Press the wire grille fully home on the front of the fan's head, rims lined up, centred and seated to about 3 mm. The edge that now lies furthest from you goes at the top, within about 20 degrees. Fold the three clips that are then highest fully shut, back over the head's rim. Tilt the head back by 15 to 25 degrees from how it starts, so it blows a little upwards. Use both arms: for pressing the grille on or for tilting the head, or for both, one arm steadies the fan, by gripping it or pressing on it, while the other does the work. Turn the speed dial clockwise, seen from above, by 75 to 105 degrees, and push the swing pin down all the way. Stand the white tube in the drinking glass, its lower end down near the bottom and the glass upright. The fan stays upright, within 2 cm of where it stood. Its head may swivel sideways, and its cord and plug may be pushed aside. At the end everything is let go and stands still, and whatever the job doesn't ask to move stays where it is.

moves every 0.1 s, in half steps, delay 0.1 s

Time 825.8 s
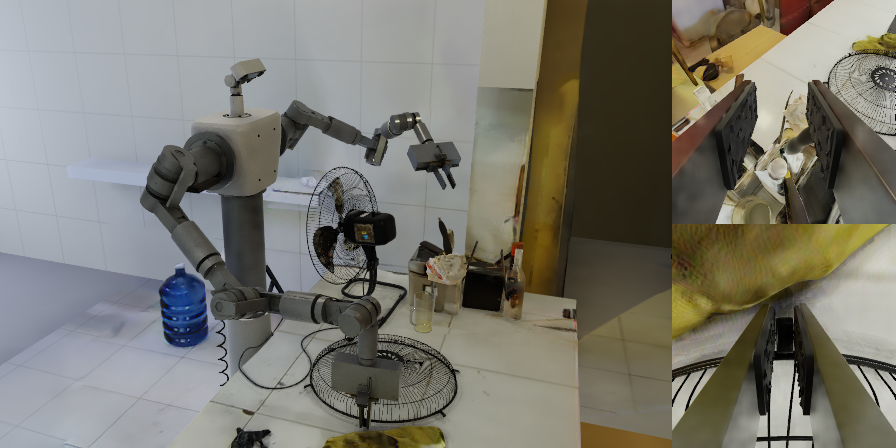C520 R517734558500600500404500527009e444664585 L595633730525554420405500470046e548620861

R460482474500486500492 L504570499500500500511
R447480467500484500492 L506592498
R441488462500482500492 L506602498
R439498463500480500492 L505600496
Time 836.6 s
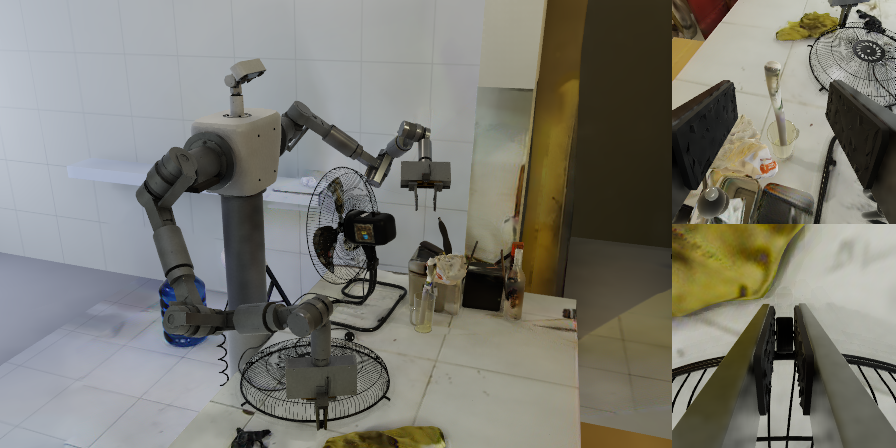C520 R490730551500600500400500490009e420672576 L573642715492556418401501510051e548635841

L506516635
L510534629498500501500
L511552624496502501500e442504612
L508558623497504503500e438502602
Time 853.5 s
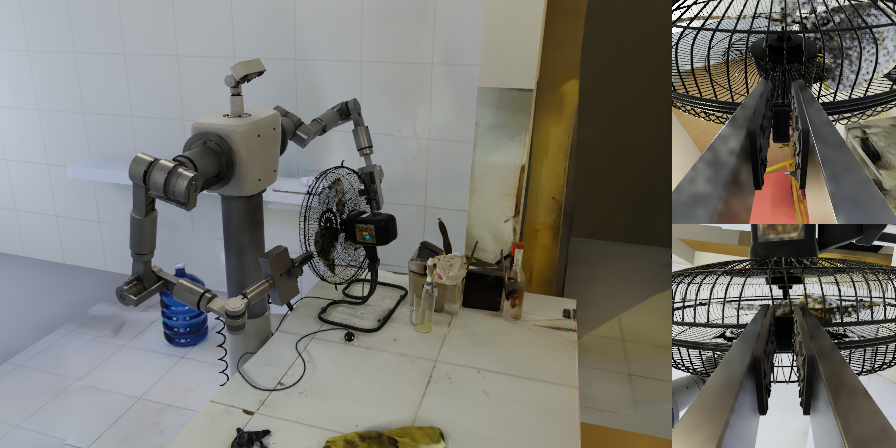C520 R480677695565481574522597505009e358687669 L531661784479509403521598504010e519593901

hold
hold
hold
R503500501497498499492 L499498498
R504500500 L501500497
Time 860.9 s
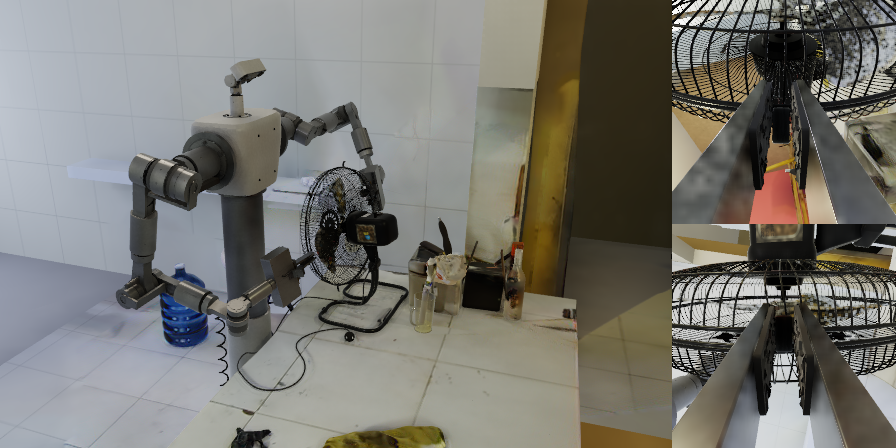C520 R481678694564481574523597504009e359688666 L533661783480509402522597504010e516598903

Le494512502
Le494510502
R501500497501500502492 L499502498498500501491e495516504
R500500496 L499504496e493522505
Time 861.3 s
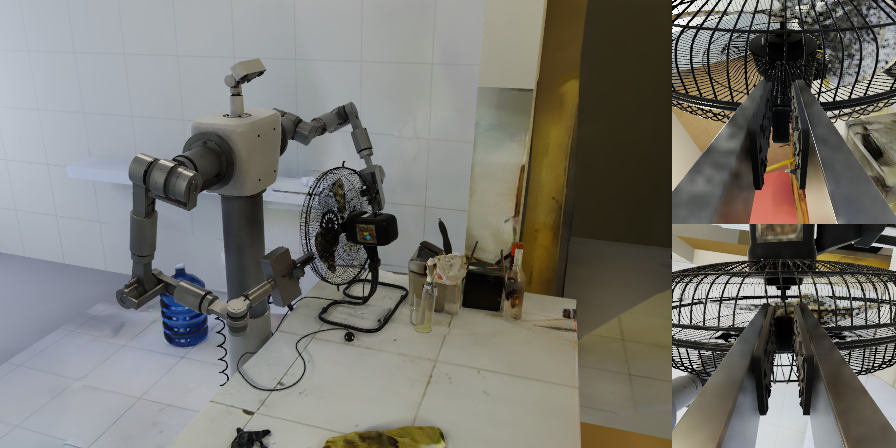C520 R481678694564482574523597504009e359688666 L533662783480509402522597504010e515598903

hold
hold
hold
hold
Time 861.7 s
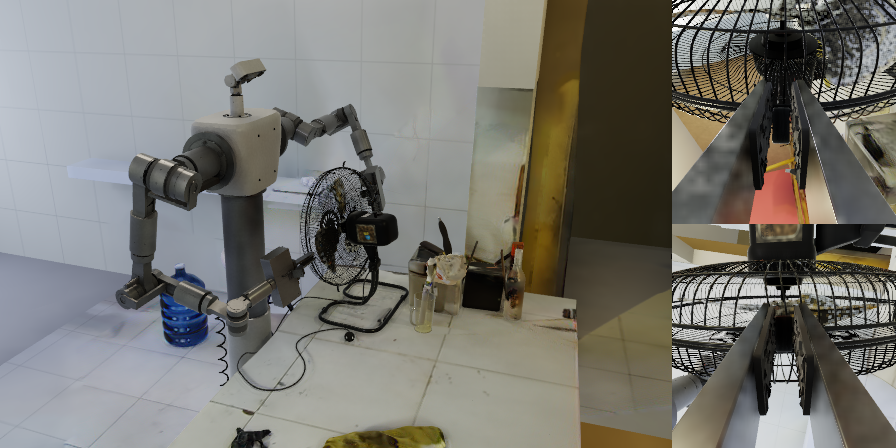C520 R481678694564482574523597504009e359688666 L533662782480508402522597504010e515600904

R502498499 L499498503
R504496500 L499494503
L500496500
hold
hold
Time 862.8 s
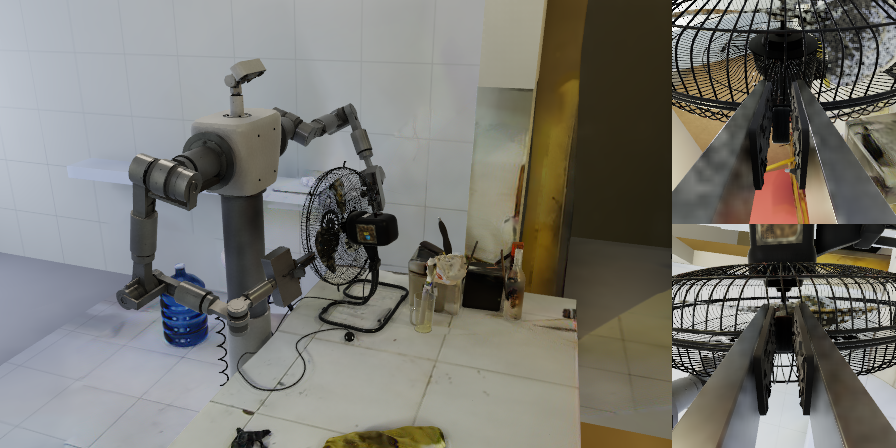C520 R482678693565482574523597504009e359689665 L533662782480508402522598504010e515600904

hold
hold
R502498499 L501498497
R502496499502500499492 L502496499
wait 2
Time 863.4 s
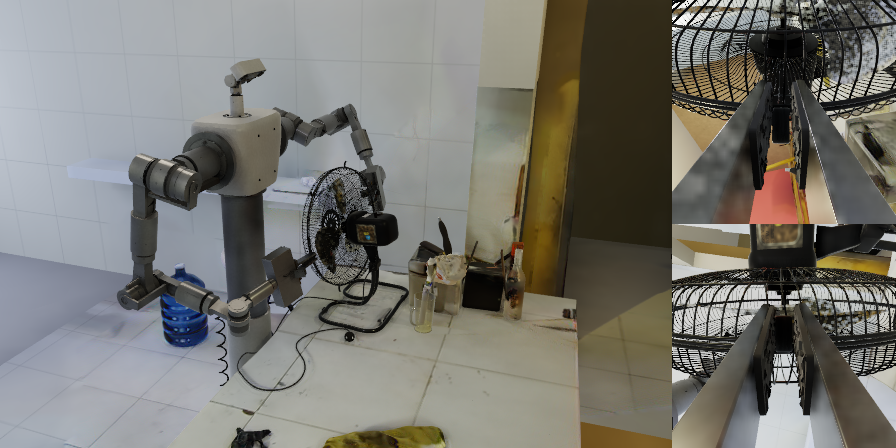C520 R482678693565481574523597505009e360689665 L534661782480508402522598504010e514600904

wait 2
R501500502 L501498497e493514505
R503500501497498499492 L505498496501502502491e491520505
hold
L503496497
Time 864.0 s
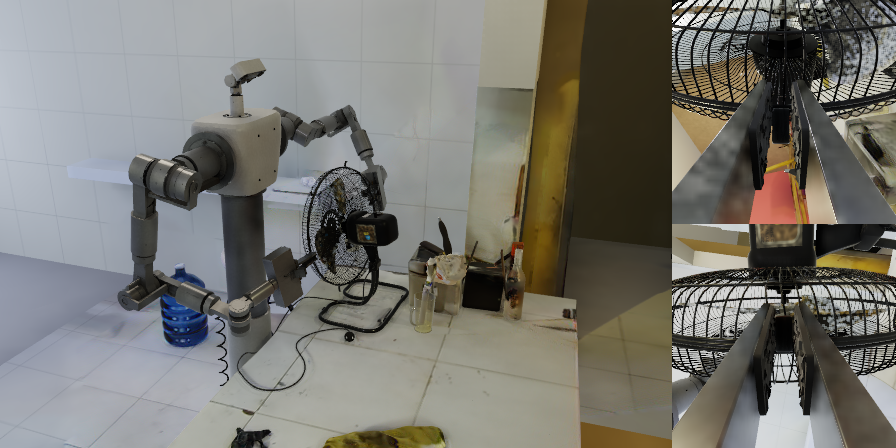C520 R482678693564482574523597504009e360689665 L534661782479509403521598504010e514602904

hold
hold
hold
R500502500500502500492 L497500503
R496502501 L494500507498498501491
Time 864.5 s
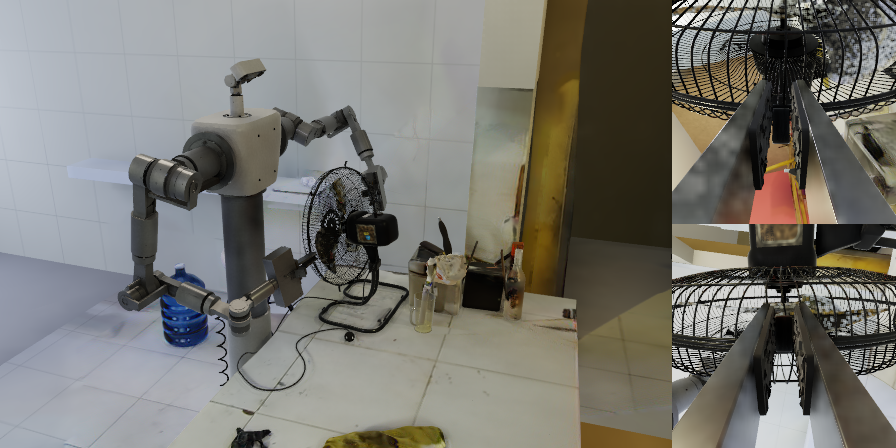C520 R483678693565482574523597504009e360689665 L534661782479509403521598504010e514602904

L495500504
hold
hold
hold
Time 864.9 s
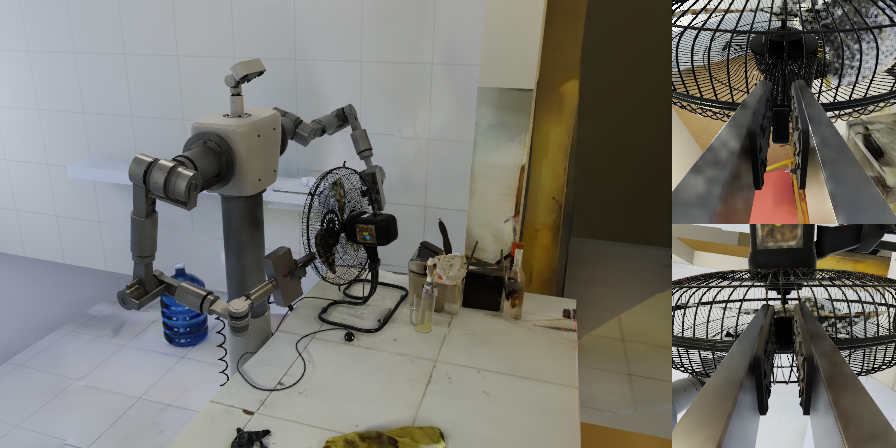C520 R482678693565482574523597504009e360689665 L533661783480508402522598503010e515600904

R502502499500502500514 L500500500500500500514
R502502499500502500508 L502502499502500499507
R502502499 L502504499
R504504499 L502504499
L502504499
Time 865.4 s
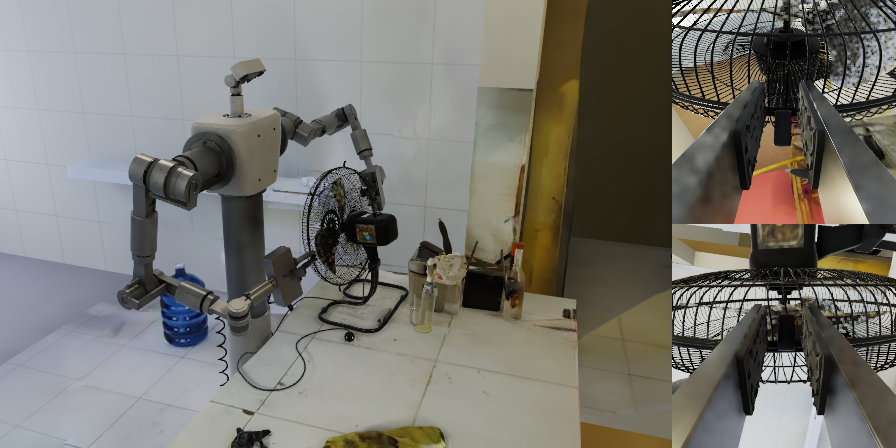C520 R482678693565481574523597504018e359689666 L533661782480508402521598503018e515600904

Re495502491 L502502499
Re495502491
hold
hold
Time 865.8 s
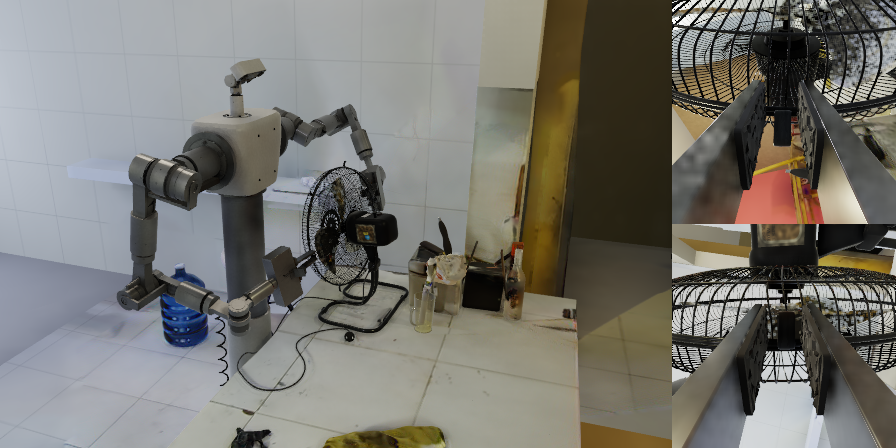C520 R482677694565481574523597505018e359689665 L533661782480508402521598503017e514600904

hold
hold
hold
hold
R496500495500500500509 L501500504500500500509
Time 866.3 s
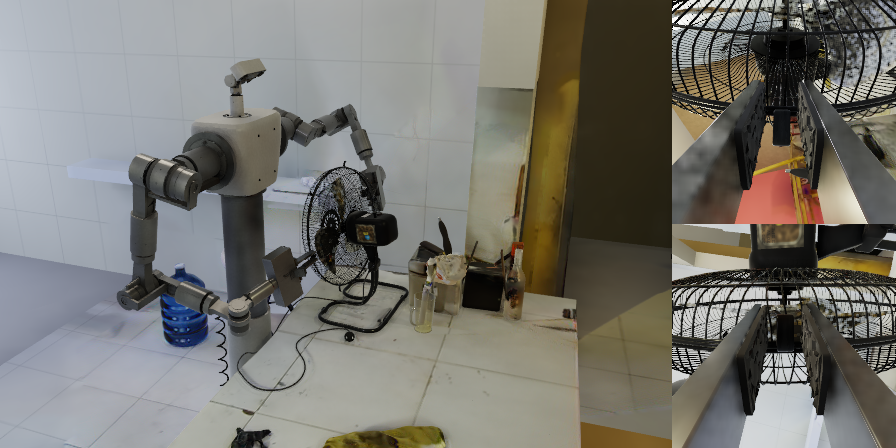C520 R483677694565481574523597505018e359689665 L533661782480508402521598503017e515600904

R493502492500500500509 L502500510500500500509
R486504486 L503498518
R483504483 L505498524
R485504484 L505500524
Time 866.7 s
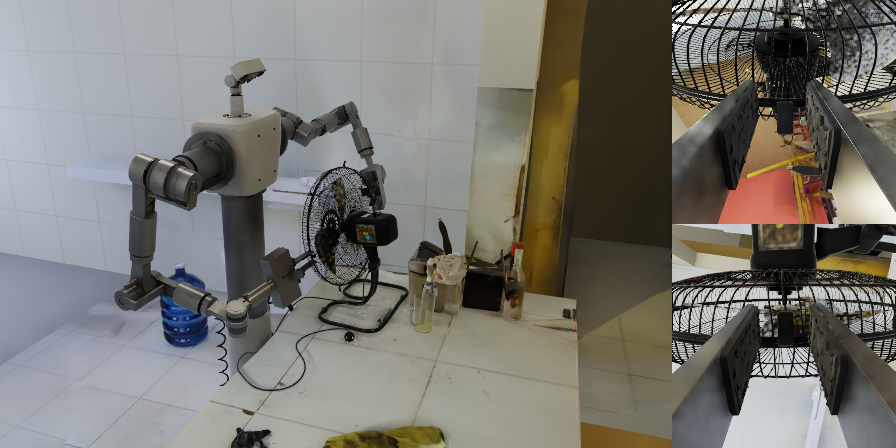C520 R480678691565481573523597505027e358689663 L534660785480508402522598503026e516596903

R488504485 L505500519
R489504489 L503498514
R493502494 L501498508
hold
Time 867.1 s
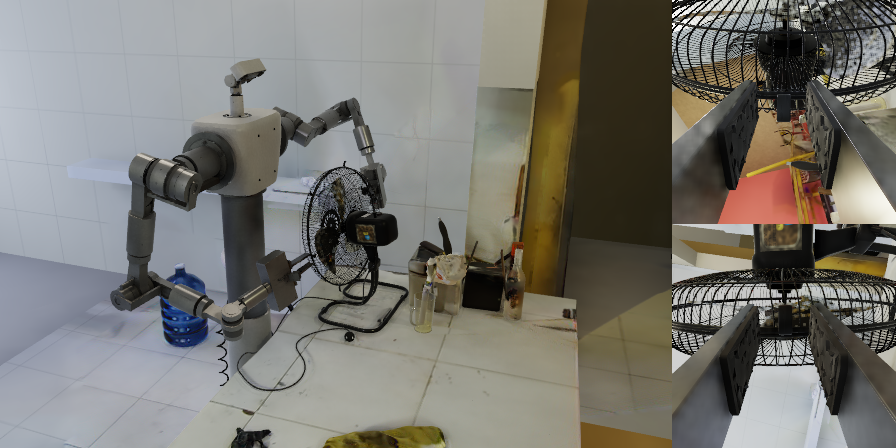C520 R478679688565481573523597504027e356688662 L535660789480508402521598503026e518593901

hold
hold
hold
R498504494489496493500 L485504512500500500474
R494510489479492489500 L471508524500500500474
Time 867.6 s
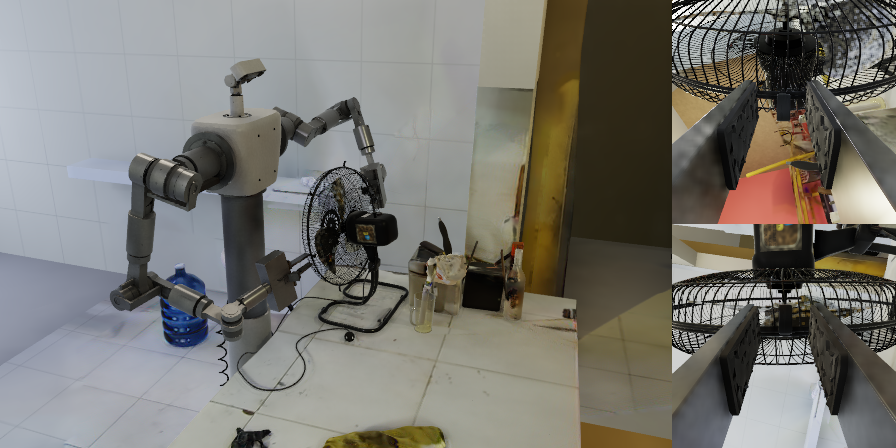C520 R478679688564482575525597502027e357689659 L534661790480508402522597503007e519591900

R490516480466488479500 L450514532500500500494
R488520473455484472500 L433516538
R487520471451482473500 L432508496478504517500
R488522473451482472500 L435500452459508533500
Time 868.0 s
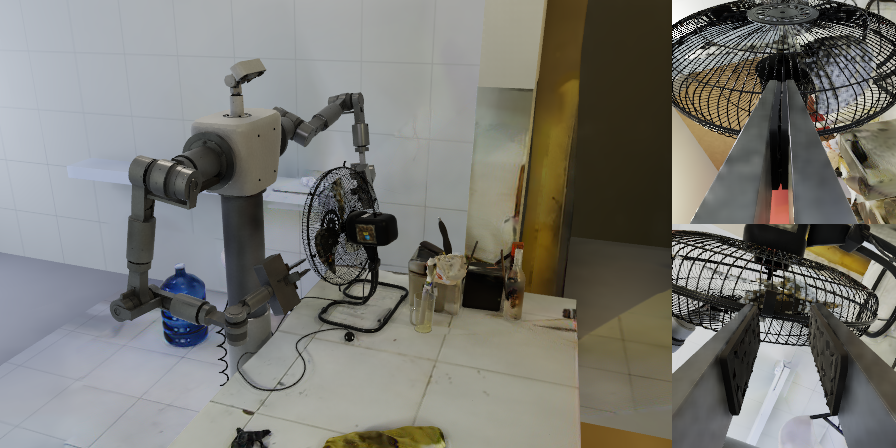C520 R475683683553496585543587477027e361693645 L521663794478501402517599497000e517598899

R492524478451484472500 L433496429451510534500
R496526482451484472500 L437492417448510532500
R507548502453482471500 L439488412447508531500e433718442
R517570517453484471500 L441486411448508532500e447690411
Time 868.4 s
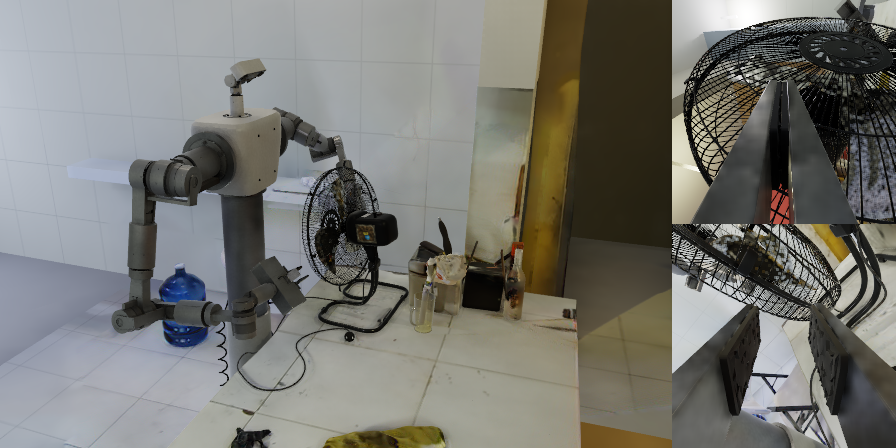C520 R474691680543519588565561455027e368695631 L507663777477459412490591460000e499641900

R526580535453484473500 L448486419465506522500
R532586546451484473500 L457484424483504511500
R535586549451484473500 L462482433493502505500
R536586550453482473500 L463480435e465546470
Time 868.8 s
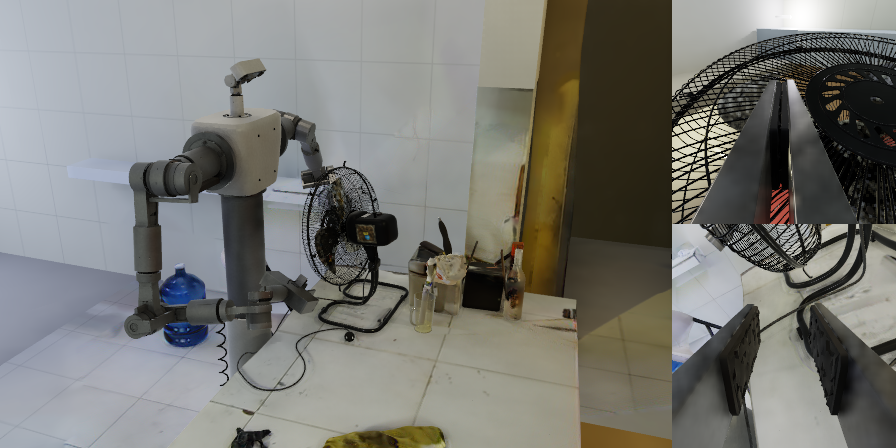C520 R480710689538542582581527448027e375697629 L497660761479442421478581446000e491665888

R534578556458484473500 L467482442e462542474
R533568558461486476500 L472486449
R527548556479492489500 L481490467
R524532553 L488494481
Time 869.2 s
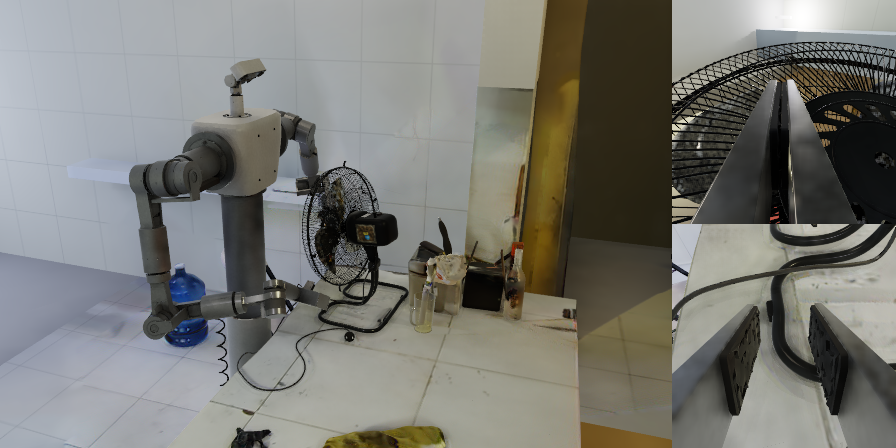C520 R487724701538557573588501453027e381698634 L491656750479442421478581446000e486672883

R522526554 L495498491e480514493
R521520556 Le479510495
R520516552
R518514547
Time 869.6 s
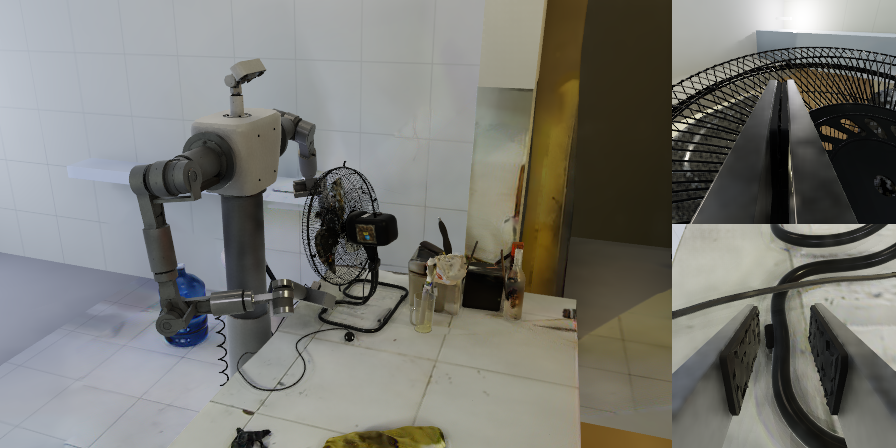C520 R492730712538557573588501453027e385698641 L490656749479442421478581446000e484674881

R511510530
R507506519
R504504509
Le490506497
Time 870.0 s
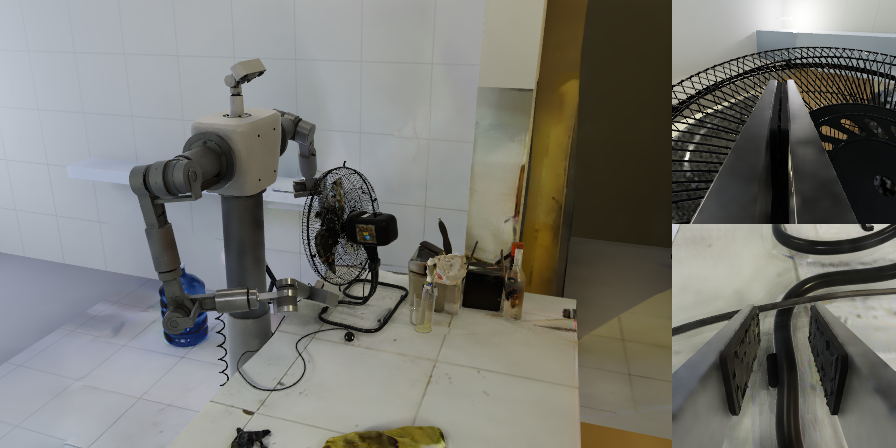C520 R493731717538557573588501453027e387698644 L490656749479442421478581446000e484674881

Le490504497
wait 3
R500502500
R500504500
R499504498
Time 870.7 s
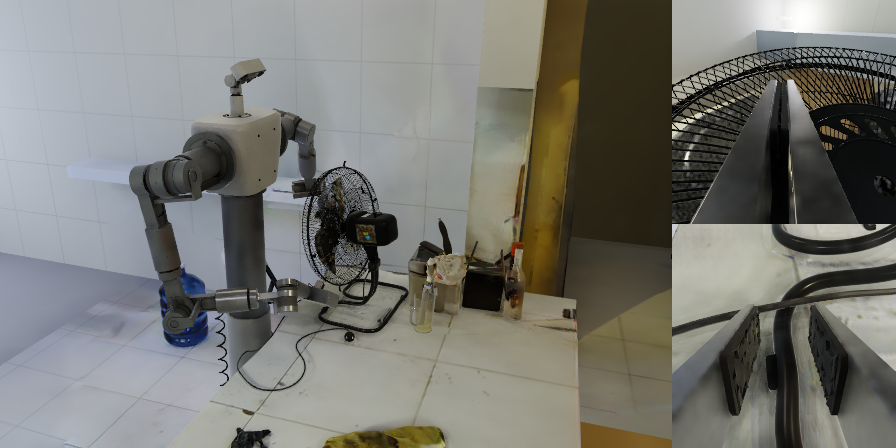C520 R494732717538557573588500453027e387698644 L490656749479442421478581446000e483675881

R499504498
R500504500
R500504500
R500504500
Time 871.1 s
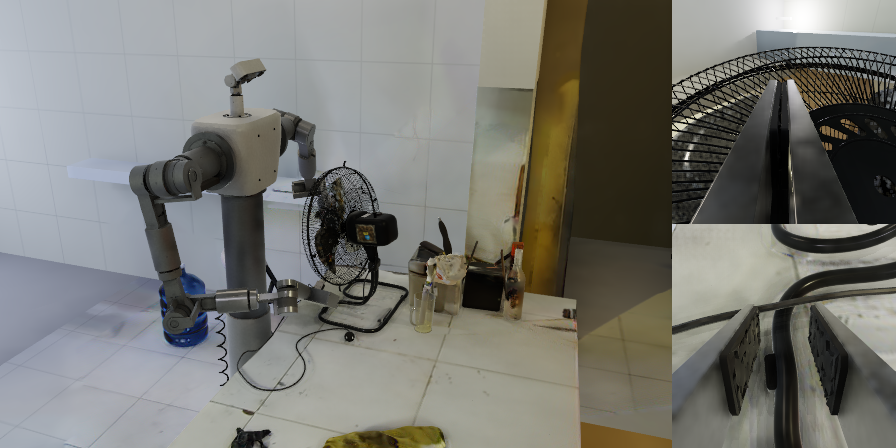C520 R494732717538557573588500453027e387698644 L490656749479442421478581446000e483675881

R500506500
R500506500
R500504500
R500504500
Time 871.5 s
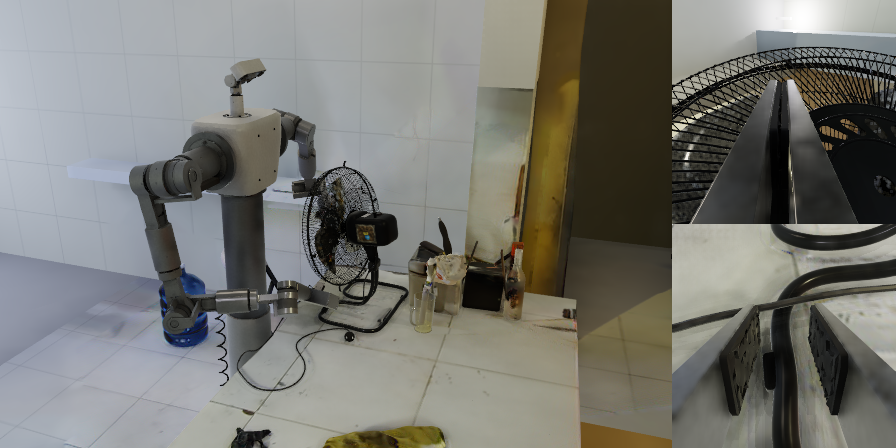C520 R494733717538556573588500453027e387698644 L490656749479442421478581446000e483675881

R500504500
R500506500
R500506500
R498504501
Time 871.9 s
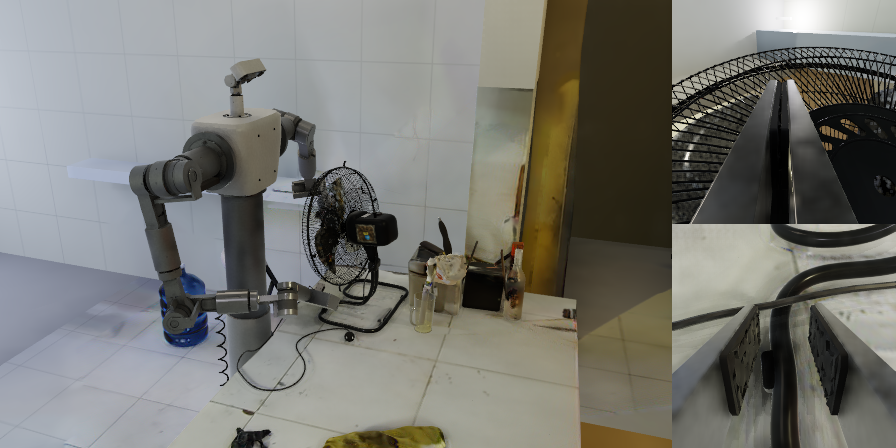C520 R494734717539556573588500453027e387698644 L490656749479442421478581446000e483675881

R500504500
R500506500
R500504500
R500504500
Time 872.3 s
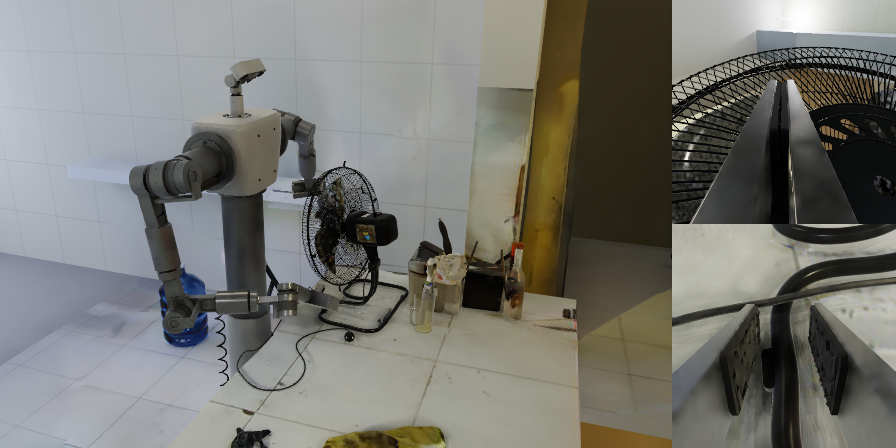C520 R494735717538556573588500453027e387698644 L490656749479442421478581446000e483675881

R500506500
R500506500
hold
R498502501
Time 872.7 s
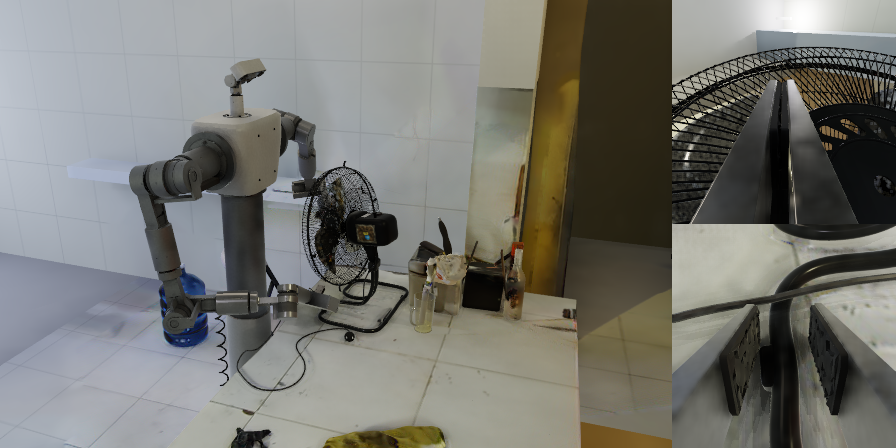C520 R494736717539556573588500453027e387698644 L490656749479442421478581446000e483675881

R500504500
R500506500
R500504500
R500504500
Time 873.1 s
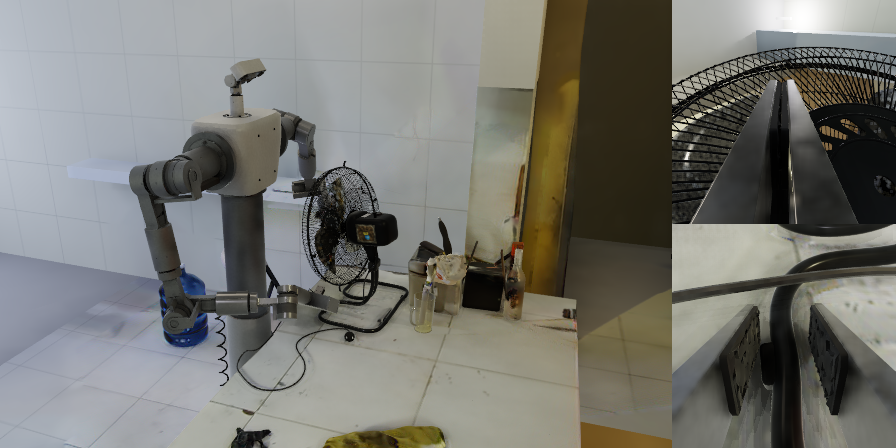C520 R494737717538556573588500453027e386698644 L490656749479442421478581446000e483675881

R500504500
R500500500
hold
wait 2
R500500500500500500474
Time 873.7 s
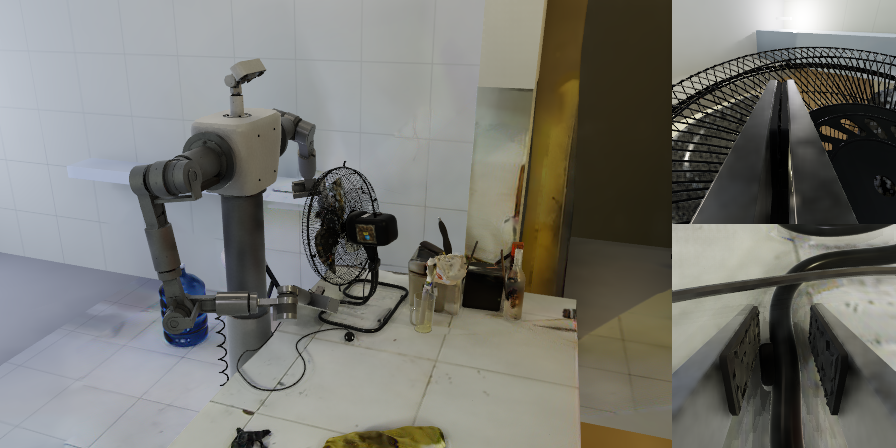C520 R494737717539556573588500453027e386698644 L490656749479442421478581446000e483675881

R500502500500500500474
R500500500500500500487
R500500500500500500487
R500502500500500500487
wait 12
L505498496
L510498492
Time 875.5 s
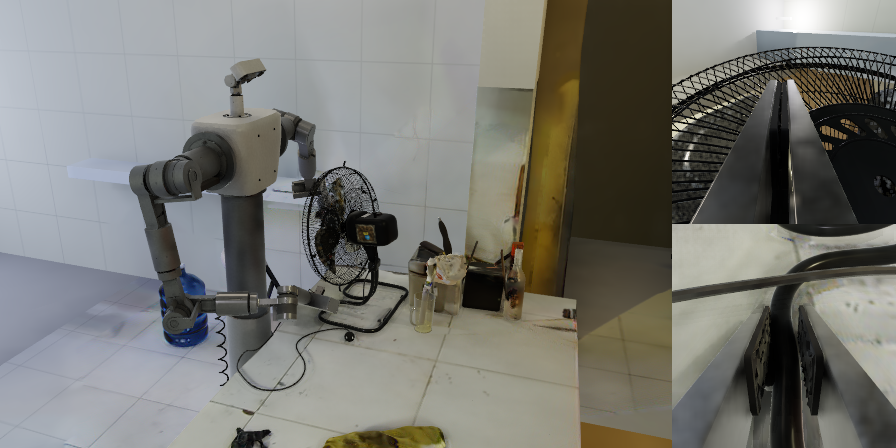C520 R494737717539556573588500453014e386698644 L490656749479442421478581446000e483675881

L514494491
L515490490501500502500
L515484490501502508500
L515480490500502511500
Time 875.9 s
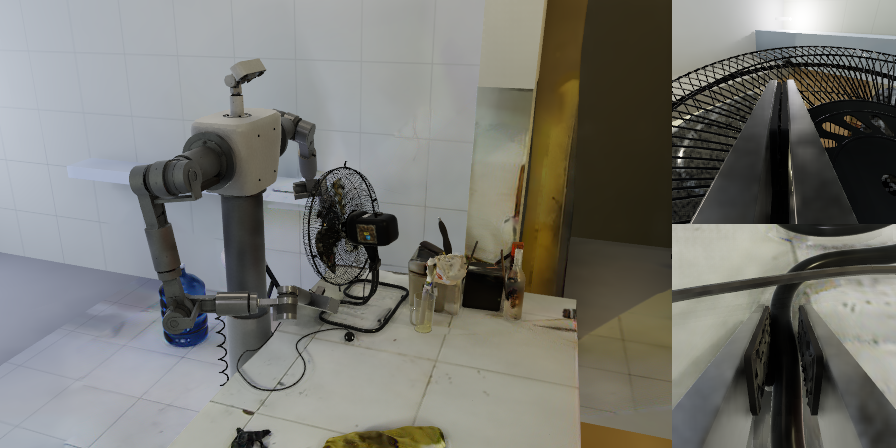C520 R495737717540556573588500452014e386698644 L492655747479442421475581447000e484675880

L516476492498500511500e491508493
R498502501 L516478492499500513500e487508494
R496504501 L516478492499500513500
R496504501 L518478491500502511500
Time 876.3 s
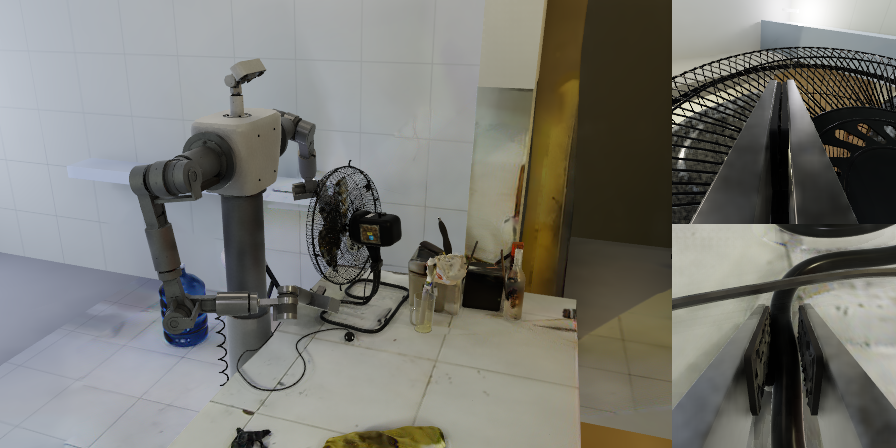C520 R496736717540555573587500452014e387698644 L495650745484440421468578447000e483676879

R496502500 L518478491500502511500
R496502501 L518478491498500511500
R496504501 L518480491498500511500
R496504501 L518482491498502511500
